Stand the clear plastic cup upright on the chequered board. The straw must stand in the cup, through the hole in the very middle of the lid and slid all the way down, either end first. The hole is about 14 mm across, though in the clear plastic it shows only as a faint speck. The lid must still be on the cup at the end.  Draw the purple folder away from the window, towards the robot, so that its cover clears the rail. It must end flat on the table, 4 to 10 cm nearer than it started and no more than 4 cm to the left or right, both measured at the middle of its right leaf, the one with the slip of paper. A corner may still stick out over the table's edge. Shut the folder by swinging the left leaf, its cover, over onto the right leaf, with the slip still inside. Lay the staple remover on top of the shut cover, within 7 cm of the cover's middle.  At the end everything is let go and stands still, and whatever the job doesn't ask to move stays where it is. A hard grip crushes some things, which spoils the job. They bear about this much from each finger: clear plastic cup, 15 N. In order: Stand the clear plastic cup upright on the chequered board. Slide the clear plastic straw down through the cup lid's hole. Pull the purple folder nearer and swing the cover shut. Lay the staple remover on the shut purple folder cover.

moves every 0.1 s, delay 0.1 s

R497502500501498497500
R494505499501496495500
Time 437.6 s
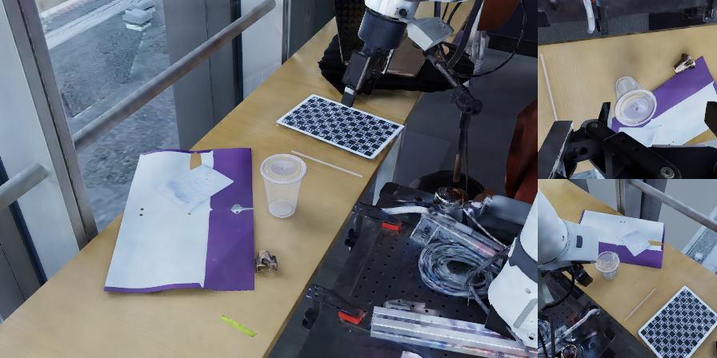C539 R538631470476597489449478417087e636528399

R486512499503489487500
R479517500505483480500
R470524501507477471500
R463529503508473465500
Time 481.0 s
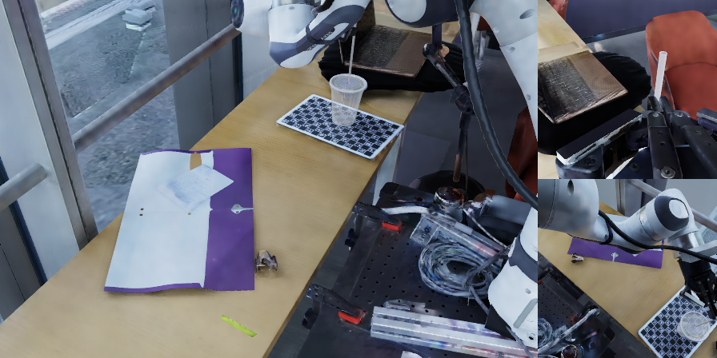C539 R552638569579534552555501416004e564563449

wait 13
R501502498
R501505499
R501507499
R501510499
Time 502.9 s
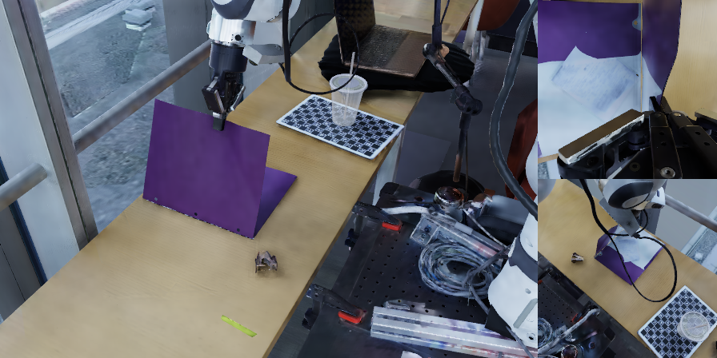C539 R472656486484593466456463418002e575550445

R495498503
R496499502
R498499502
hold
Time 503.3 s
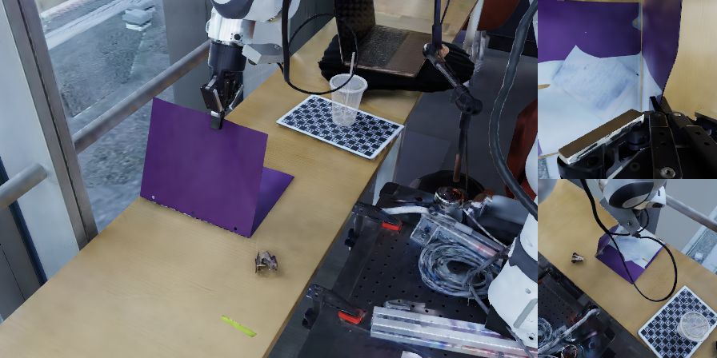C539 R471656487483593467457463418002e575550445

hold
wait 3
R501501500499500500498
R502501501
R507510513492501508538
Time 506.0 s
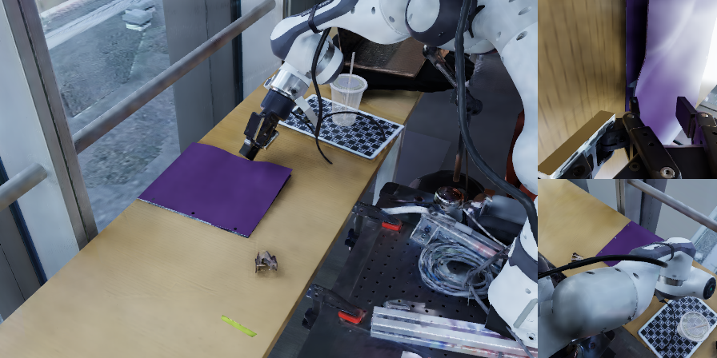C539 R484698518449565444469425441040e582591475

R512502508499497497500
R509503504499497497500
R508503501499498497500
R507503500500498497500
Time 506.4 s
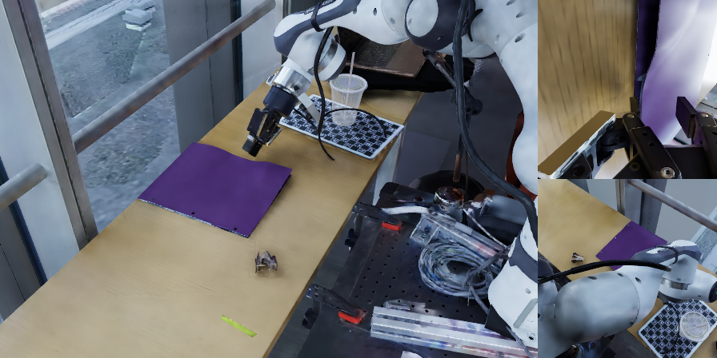C539 R486697522449565444470425441040e583594476

R507503498500498497500
R507502498500498497500
R507502498500498497500
R506501498499498497500
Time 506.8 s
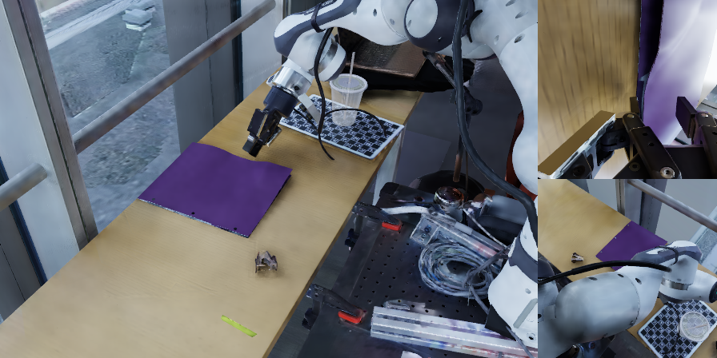C539 R486698522449565444470426441040e583594476

R505501499
R503500500
hold
hold
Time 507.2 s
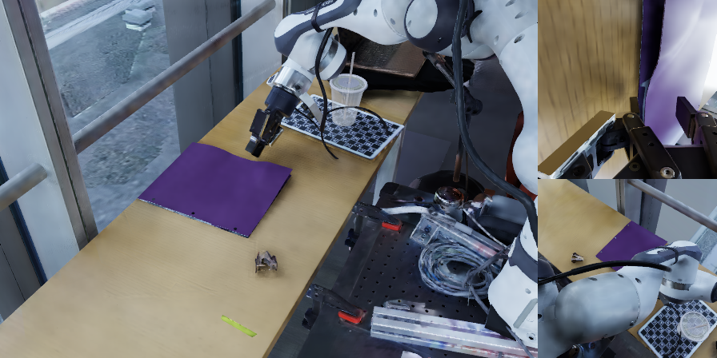C539 R488698522452566443469426440040e583595476

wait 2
R499497498
R499493497
R500478492
R500464487
R503455472502503497540
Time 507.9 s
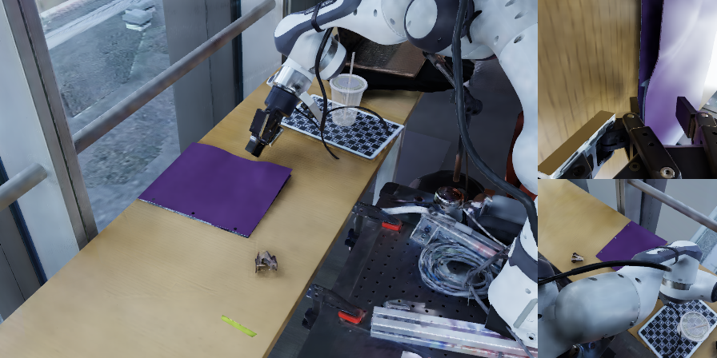C539 R488697522452566443469426441040e583593476

R506452456503506494540
R511464435506513488537
R516478417509518483527
R524492402511522477518
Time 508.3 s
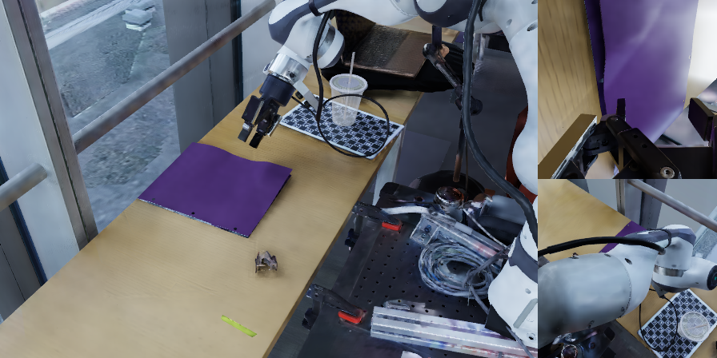C539 R485688517452569446464428440062e583581473

R535505385511523473508
R545516374510524471500
R553521374510525470500
R555516387512526471500
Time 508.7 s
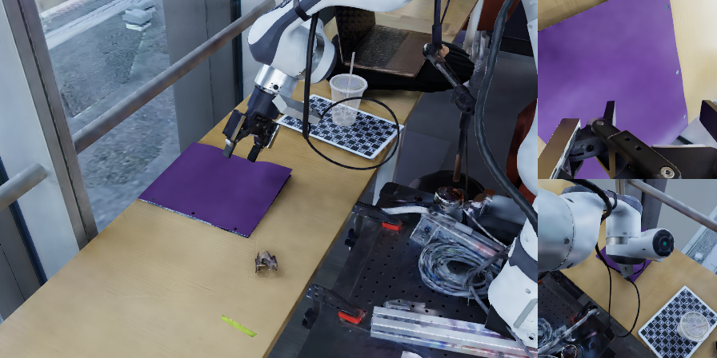C539 R481686489459584465436446445080e579556455

R549505402515526473500
R542497414516525475500
R535492441513519482500
R531492446513518485500
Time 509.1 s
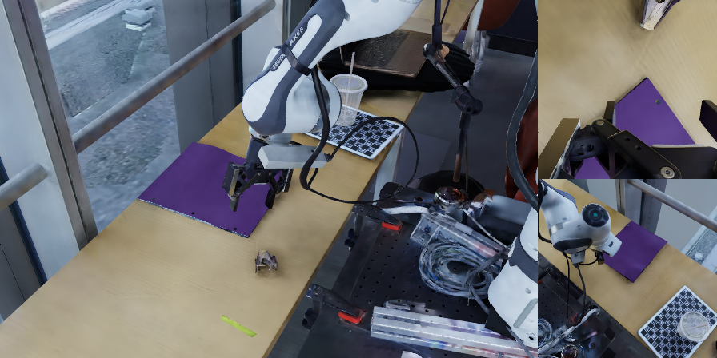C539 R489692462477595479415470457080e572546436

R528493466510514490500
R527496462510514488500
R524498453510515487500
R522498456508513489500
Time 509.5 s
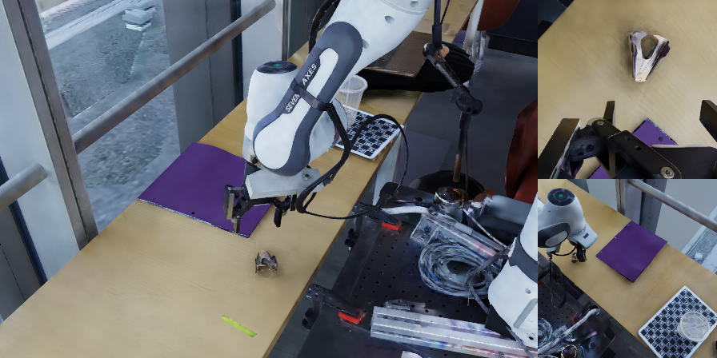C539 R493692445491599493405490470080e569541420

R520497460506511491500
R519495477503507494500
R519494492501504497500
R518493500
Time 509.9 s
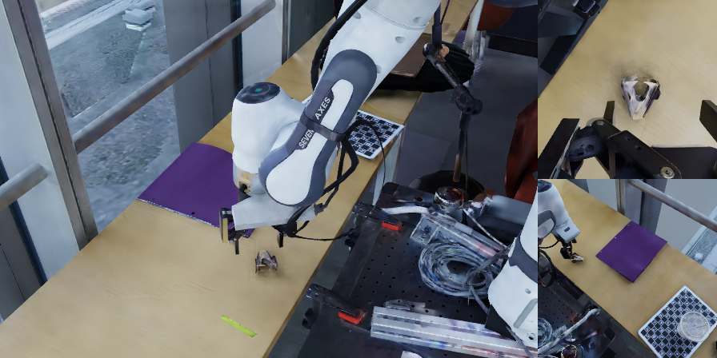C539 R494693434500600500402500479080e567541411

R517493502
R517493499
R516493497
R514494497
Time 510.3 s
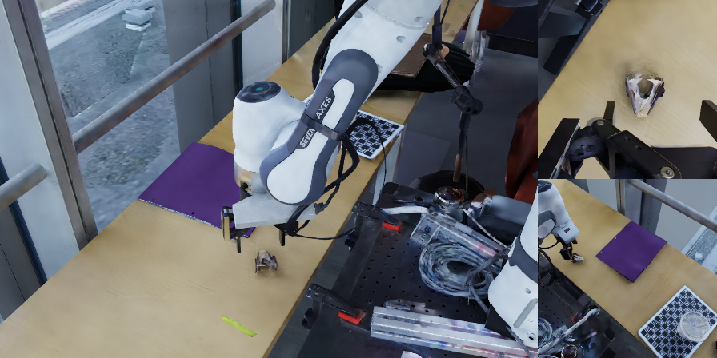C539 R495692435500600500402500480080e568540411

R510495498
R506497499
R502499500
hold
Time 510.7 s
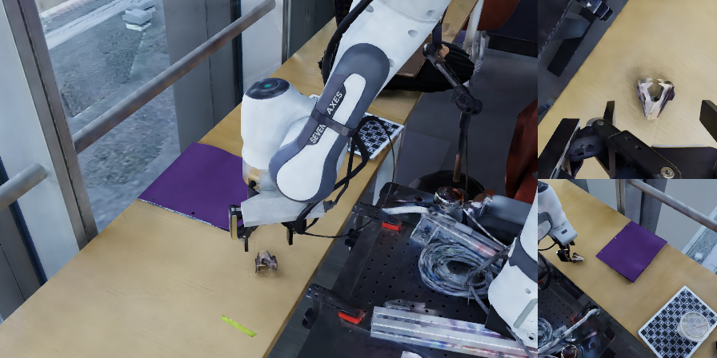C539 R499691434501600500402500480080e571538411

R498502501
R497502500
R497502500
R497502500
R497502500
R497502500
R497502500
R497502501
R497502501
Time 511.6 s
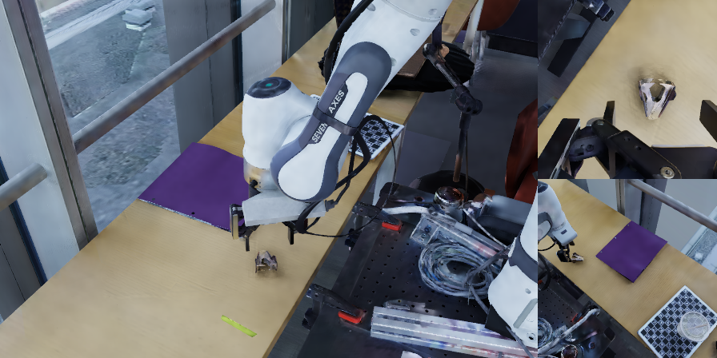C539 R499690434501600499402500480080e571538411

R497502501
R498502501
R498502501
R499502500
hold
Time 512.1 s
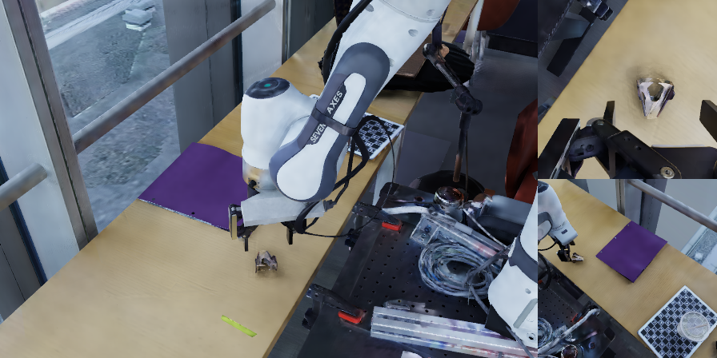C539 R498691434501600499402500480080e571538411

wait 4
R500500500
R500501500
R499510501500504500500
R498520501500508500500
R497528502500509500500
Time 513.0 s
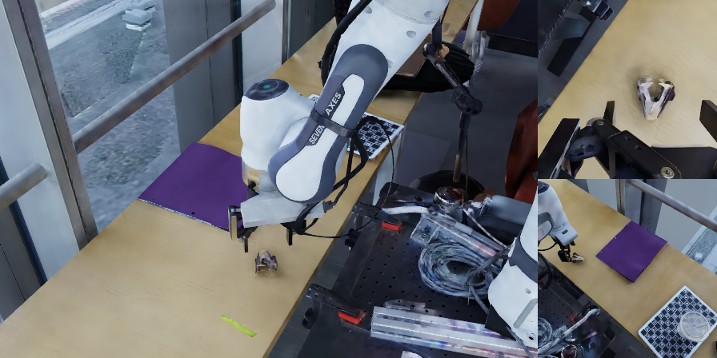C539 R498692434501600499402501480080e570539411

R495534501500509501500
R494532500500507501500
R494529500500506501500
R494520499500505502500
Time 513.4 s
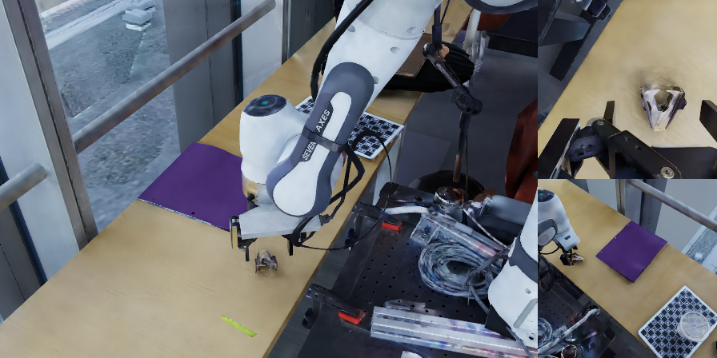C539 R499700435502600500401502484080e564543412

R494512499500505502500
R495506499500504502500
R495502499500504502500
R496501499500504502500
